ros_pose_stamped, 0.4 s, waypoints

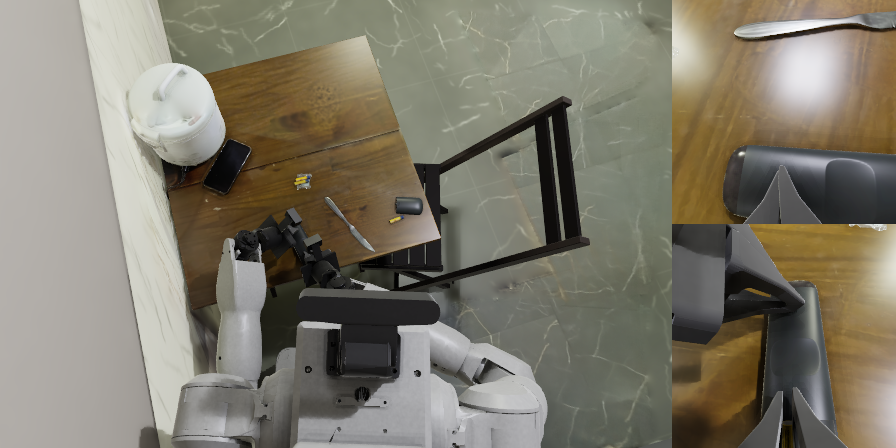R 398 122 43, 62 46 -63, 50 -86 -14, 6. L 466 163 33, 43 -54 -72, -80 -59 -3, 0. Camera 52 37 1393, 31 1 -95, 3 -100 0
right_pose: {position: {x: 0.3980, y: 0.1218, z: 0.0429}, orientation: {x: -0.880, y: -0.205, z: -0.393, w: 0.172}}
right_gripper: {position: 0.0059}
left_pose: {position: {x: 0.4663, y: 0.1627, z: 0.0332}, orientation: {x: 0.826, y: -0.424, z: 0.338, w: 0.153}}
left_gripper: {position: 0.0000}

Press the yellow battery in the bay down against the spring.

right_pose: {position: {x: 0.3849, y: 0.1154, z: 0.0243}, orientation: {x: -0.883, y: -0.208, z: -0.386, w: 0.169}}
right_gripper: {position: 0.0056}
left_pose: {position: {x: 0.4537, y: 0.1715, z: 0.0076}, orientation: {x: 0.841, y: -0.419, z: 0.308, w: 0.148}}
